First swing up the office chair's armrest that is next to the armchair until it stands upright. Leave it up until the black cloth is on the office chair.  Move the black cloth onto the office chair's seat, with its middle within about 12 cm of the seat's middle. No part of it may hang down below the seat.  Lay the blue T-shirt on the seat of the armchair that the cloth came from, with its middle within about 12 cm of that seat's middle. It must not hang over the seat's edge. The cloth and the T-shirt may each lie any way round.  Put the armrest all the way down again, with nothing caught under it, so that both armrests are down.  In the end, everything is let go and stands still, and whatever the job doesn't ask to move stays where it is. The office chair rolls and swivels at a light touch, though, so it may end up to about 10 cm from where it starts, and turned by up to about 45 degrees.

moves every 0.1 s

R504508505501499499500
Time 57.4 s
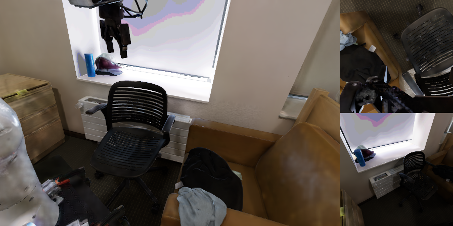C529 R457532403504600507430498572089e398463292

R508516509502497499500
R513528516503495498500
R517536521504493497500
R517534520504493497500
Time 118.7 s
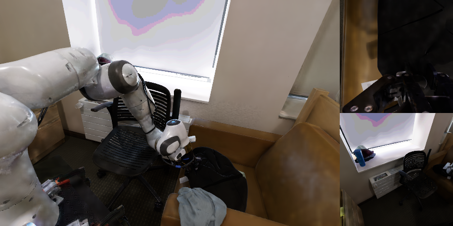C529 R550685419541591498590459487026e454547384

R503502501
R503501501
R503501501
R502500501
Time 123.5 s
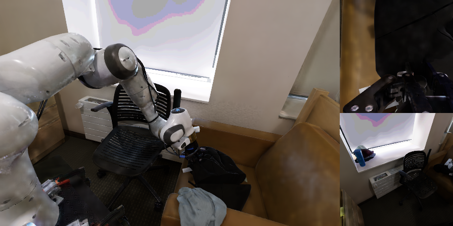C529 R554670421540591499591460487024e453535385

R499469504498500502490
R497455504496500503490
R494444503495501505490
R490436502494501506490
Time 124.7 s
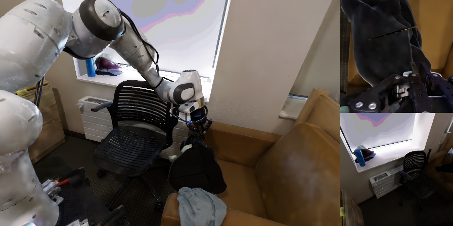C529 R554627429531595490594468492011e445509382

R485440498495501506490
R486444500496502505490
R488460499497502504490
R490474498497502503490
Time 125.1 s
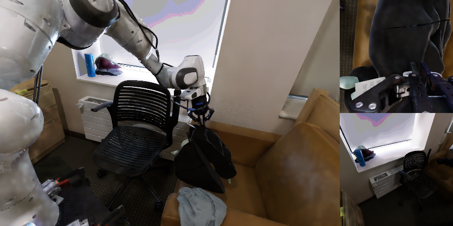C529 R553615429528595489595471492011e443502379

R490486497497501502490
R491492496497501502490
R491493496497501502490
R491493497497501501490
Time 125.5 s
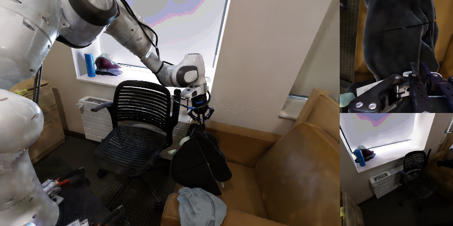C529 R552613429526596487596473492011e443501379

R493492498
R496493500
R498495500
R499498499
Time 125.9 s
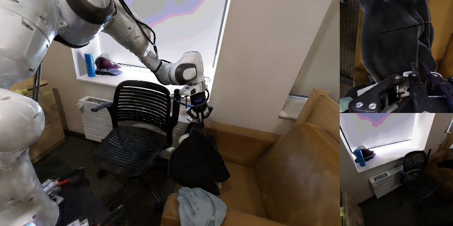C529 R550611429526595486596473493011e441501379

R500499498
hold
hold
hold
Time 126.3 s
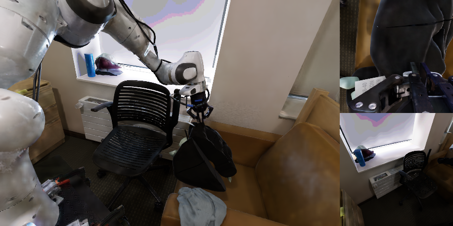C529 R551611429526595485596472492011e441501379

hold
hold
hold
hold
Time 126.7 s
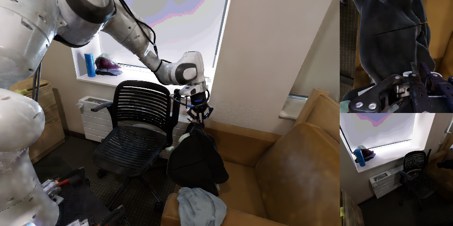C529 R551611428526595485596473492011e441501379

R499500502
R500500503
R500500502
hold
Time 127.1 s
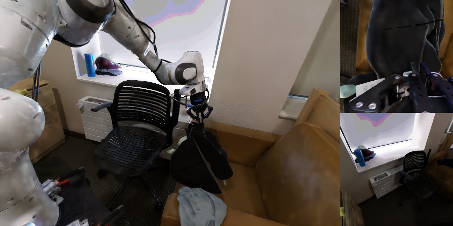C529 R550611428526596485596473492011e441500379

hold
hold
hold
hold
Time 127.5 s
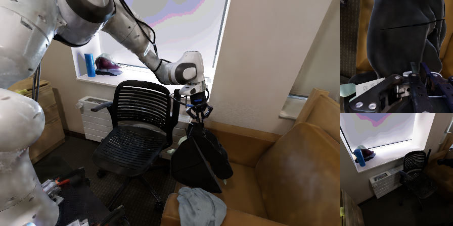C529 R550611428526596486596473492011e441500379

hold
hold
hold
hold
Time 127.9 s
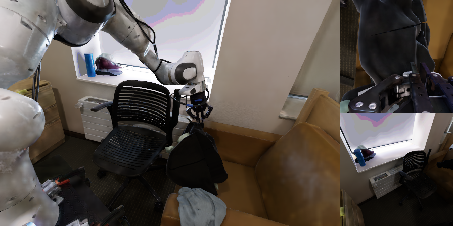C529 R550611428526596486596473492011e441500379

hold
hold
hold
hold
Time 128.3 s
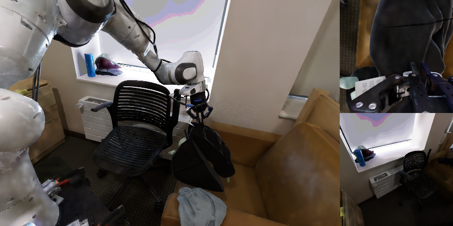C529 R550611428526596486596473492011e441500379

hold
hold
hold
hold
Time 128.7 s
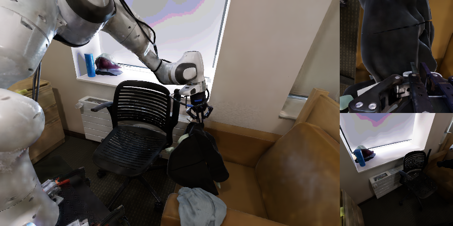C529 R550611428526596486596473492011e441500379

hold
hold
hold
hold
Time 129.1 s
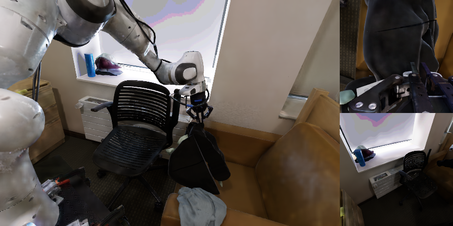C529 R550611428526596486596473492011e441500379

hold
hold
hold
hold
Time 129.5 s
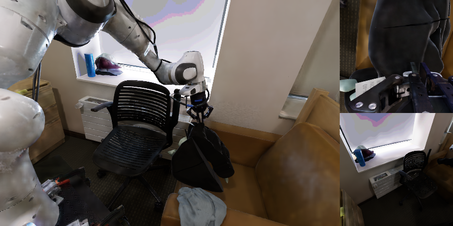C529 R551611429526595486596473492011e441500379

hold
hold
hold
hold
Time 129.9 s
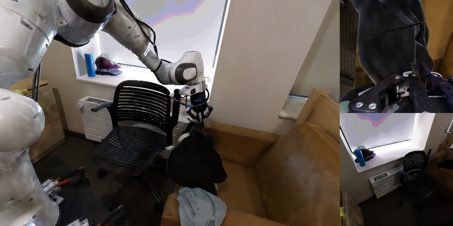C529 R550611429526596486596473492011e441500379

hold
hold
hold
hold
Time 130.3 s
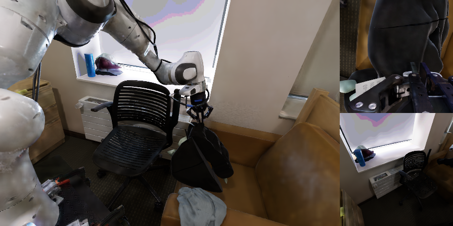C529 R550611429526595486596473492011e441500379

hold
hold
hold
hold
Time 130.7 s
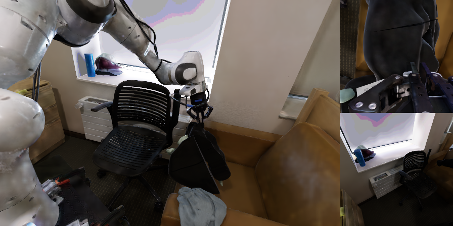C529 R550611429526595486596473492011e441500379

hold
hold
hold
hold
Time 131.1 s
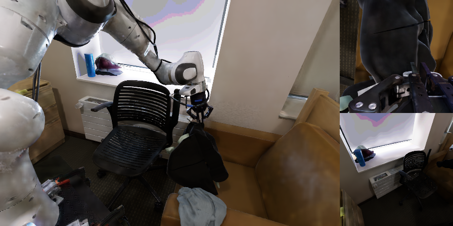C529 R550611429526595486596473492011e441500379

hold
hold
hold
hold
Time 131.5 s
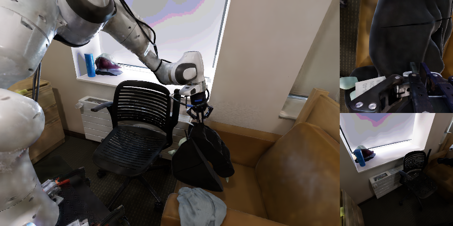C529 R550611429526595486596473492011e441500379

hold
hold
hold
hold
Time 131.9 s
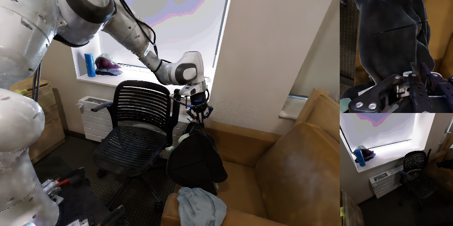C529 R550611428526595486596473492011e441500379

hold
hold
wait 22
R490494501500496500490
R480489502500492500490
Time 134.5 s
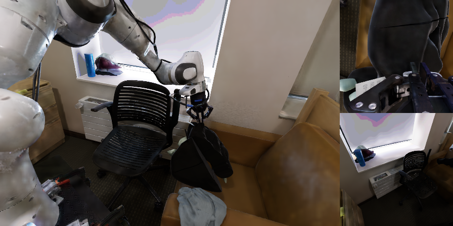C529 R550611429526595486596472493010e441500379

R467482502500487500490
R456477501501483501490
R455477499502483501490
R451476497503482502490
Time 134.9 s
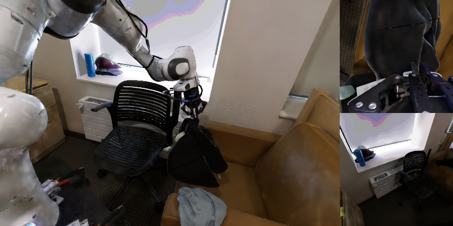C529 R542606431529595487596472507010e435494377

R449476496503480502490
R453478496503481501490
R451479498503478501490
R449480501503476501490
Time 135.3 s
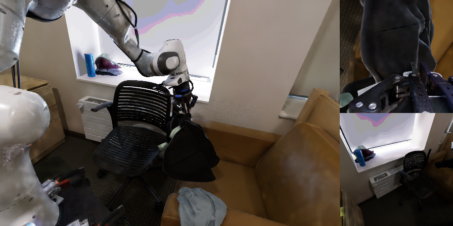C529 R530600432530595492593473525010e428485371

R458485500504480502490
R458488502504479502490
R458489504504476502490
R456491508503473501490
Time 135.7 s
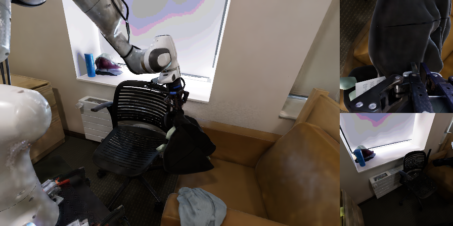C529 R520597434530595498586474543010e425478364

R453493511504471501490
R452495513504470502490
R452495514504470502490
R454494514504470502490
